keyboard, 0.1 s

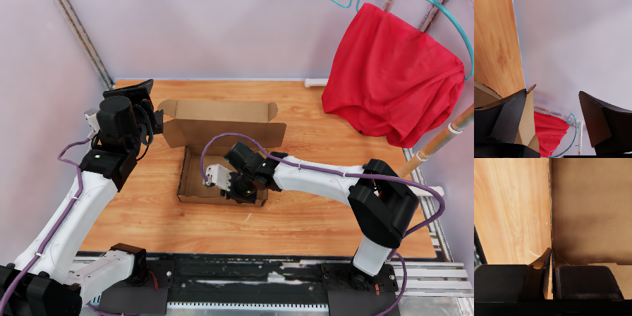R -10 802 325, -50 87 4, 7 0 100, 2. L -226 546 501, -10 28 95, -9 -96 27, 85. Camera 855, -2 86 51, 100 2 0

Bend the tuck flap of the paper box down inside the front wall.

R> x2
